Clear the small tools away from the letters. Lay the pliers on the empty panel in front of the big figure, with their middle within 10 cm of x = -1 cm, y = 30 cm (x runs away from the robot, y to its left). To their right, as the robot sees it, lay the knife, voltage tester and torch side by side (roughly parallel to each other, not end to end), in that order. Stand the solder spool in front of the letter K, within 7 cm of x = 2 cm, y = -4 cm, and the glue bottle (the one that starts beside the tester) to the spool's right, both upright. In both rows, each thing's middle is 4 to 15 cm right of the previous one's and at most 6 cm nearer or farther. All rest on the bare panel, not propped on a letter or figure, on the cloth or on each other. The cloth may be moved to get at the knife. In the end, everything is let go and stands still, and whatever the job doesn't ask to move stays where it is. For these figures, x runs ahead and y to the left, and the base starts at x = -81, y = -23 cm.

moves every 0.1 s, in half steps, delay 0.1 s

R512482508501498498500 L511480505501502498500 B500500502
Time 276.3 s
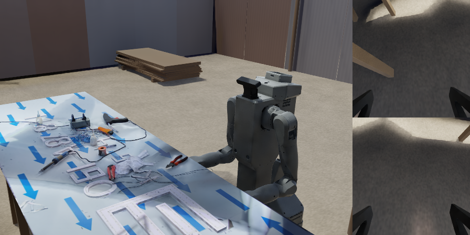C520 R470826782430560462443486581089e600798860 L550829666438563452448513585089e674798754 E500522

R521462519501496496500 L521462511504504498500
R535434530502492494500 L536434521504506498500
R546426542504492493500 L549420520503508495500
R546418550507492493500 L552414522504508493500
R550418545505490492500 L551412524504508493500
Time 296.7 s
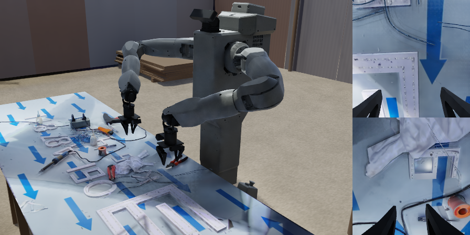C520 R436684697499600499415499447034e432594800 L492686616499600499587502550069e584595570 E500554

L506524578501542498500e472538510
L511526579503540499500
L514526576502540497500
L507520574501540498500
L499516574500540500500e468544515
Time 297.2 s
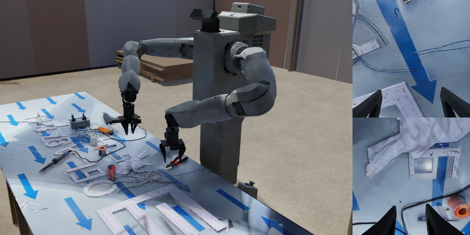C520 R436684697499600499415499447034e432594800 L495693633500600500598500518069e577602572 E500554

L502518573500540500500e474554519
L512530580502542497500e474556521
L522536586504542493500
L514526581504540498500
L503516572500540500500e466542523
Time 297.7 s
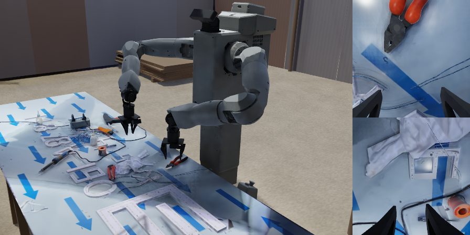C520 R436684697499600499415499447034e432594800 L496698650500600500599500484069e569612577 E500554

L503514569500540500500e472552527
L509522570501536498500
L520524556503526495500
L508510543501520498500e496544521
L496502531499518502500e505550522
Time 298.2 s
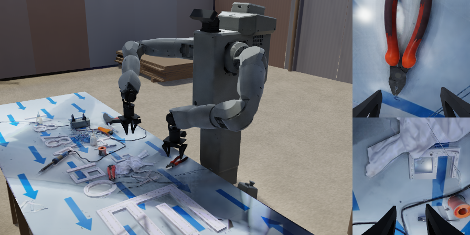C520 R436684697499600499415499447034e432594800 L496702664500600500590500457069e562621582 E500554

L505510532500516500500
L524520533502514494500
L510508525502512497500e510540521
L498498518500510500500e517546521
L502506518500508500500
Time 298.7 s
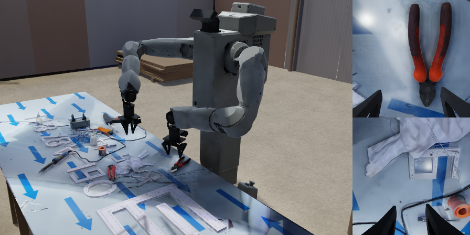C520 R436684697499600499415499447034e432594800 L495702669498600500585501447069e562629585 E500554

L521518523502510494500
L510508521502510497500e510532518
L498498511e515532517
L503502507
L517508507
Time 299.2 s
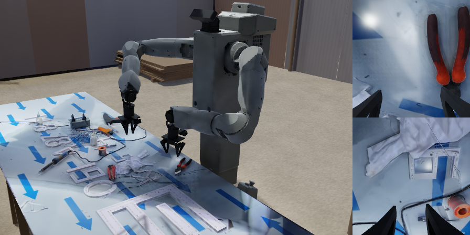C520 R436684697499600499415499447034e432594800 L495703672498600500581502442069e565636589 E500554

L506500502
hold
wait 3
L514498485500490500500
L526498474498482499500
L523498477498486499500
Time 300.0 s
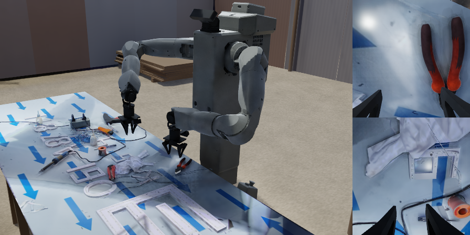C520 R436684697499600499415499447034e432594800 L497705672499600500583501444069e567637589 E500554

L524502475500488500500e547506495
L521500478500486500500e545508496
L528500483500486500500
L529504481499490497500
L517498485500492500500
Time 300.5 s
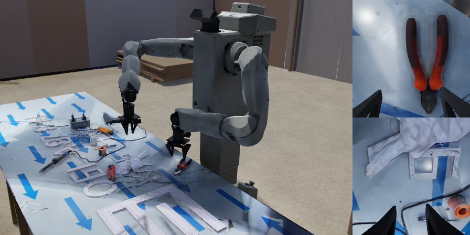C520 R436684697499600499415499447034e433594800 L502705667500600500588500453069e575638588 E500554

L514498485500492500500
L515498488500492500500
L513498487500490500500
L510498488499492502500
L507498493
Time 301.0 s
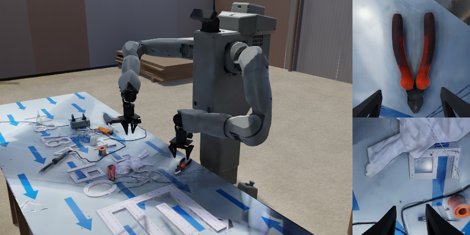C520 R436684697499600499415499447034e433594800 L506705664501600500591499458069e579637586 E500554

L504498498
hold
hold
L501504498
L501510498
L501514496
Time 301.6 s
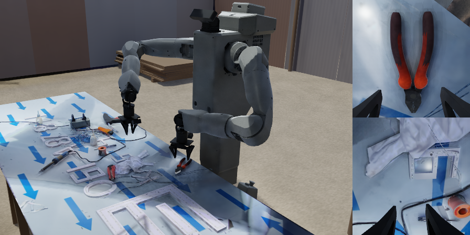C520 R436684697499600499415499447034e433594800 L506705664500600500591500459069e580637586 E500554

L501514496500498500500
L501514496
L502514497
L502510497500498500500e513510509
L501510498e513512509
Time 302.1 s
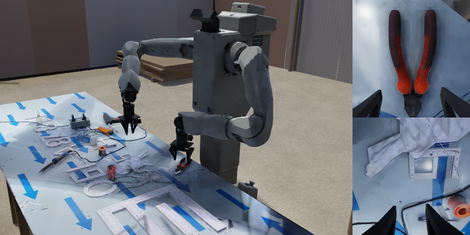C520 R436684697499600499415499447034e433594800 L506708663499600500592501460069e581638587 E500554

L504516501
L504518498
L501514498
L498514499
L500516500
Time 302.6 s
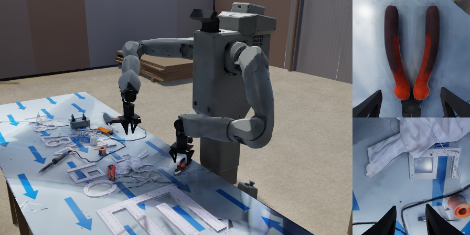C520 R436684697499600499415499447034e433594800 L506712662500600500592500461069e583640588 E500554

L503516499
L502514501
L501510503e510512511
L499512502e510514511
L504516505
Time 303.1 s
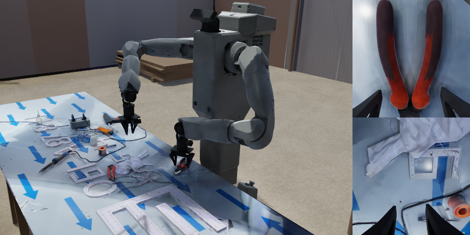C520 R436684697499600499415499447034e433594800 L506715662499600500592501461069e584641589 E500554

L502516504
L502516501
L500500500
hold
hold
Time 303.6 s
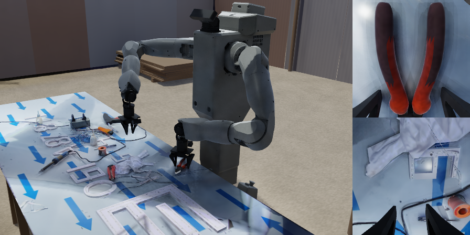C520 R436684697499600499415499447034e433594800 L506716662500600500592500461069e585643590 E500554

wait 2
L500498500
L500498500502500501460
L499498502502500501460
L499498502500500500460
L499498502500500500460
L500498500500500500460
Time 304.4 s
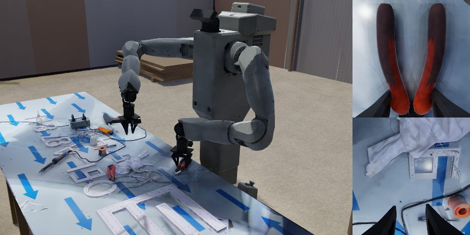C520 R436684697499600499415499447034e433594800 L506716662500600500592500461047e585643590 E500554

L501498498500500500460
L500480500
L500462500
L498440499
L497422498
L490440493
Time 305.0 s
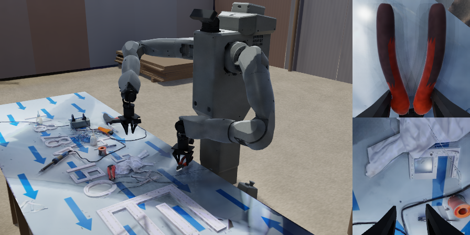C520 R436684697499600499415499447034e433594800 L508711663501600501592499460047e585642589 E500554

L492468495
L499490497
L503492499
L501490498
L499490497
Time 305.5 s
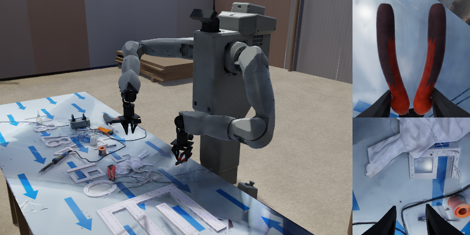C520 R436684697499600499415499447034e433594800 L507707663500600500592500460047e584640588 E500554

L498492499
L498494499
L498494499
L498494499
L500496500
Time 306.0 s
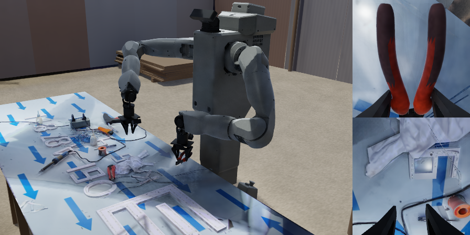C520 R436684697499600499415499447034e433594800 L506706663500600500592500461047e584640587 E500554

hold
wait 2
L512494482500502500490
L522490462500504500490
L534486441500508500490
L535486428499508502490
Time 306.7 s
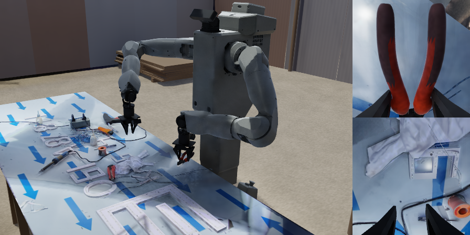C520 R436684697499600499415499447034e433594800 L510705659500600501591500458047e588637586 E500554

L536486430498508499490
L538492431498510499490
L537494433500514500490
L538494434500514500490
L543496430498512499490
